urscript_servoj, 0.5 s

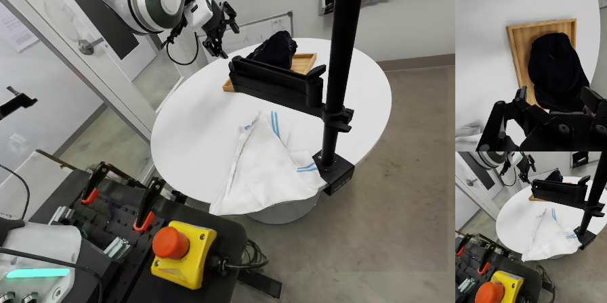R joints 4 45 -10 -107 12 177 96, 723 -94 185, 42 -12 -90, 85 -29 44, 83. Camera 132 -423 451, 47 47 -74, 37 -87 -32
servoj([0.0771, 0.7878, -0.1821, -1.8691, 0.2053, 3.0923, 1.6772])
rq_move(0)

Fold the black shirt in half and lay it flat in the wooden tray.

servoj([0.1036, 0.7733, -0.2048, -1.8924, 0.2068, 3.0637, 1.6693])
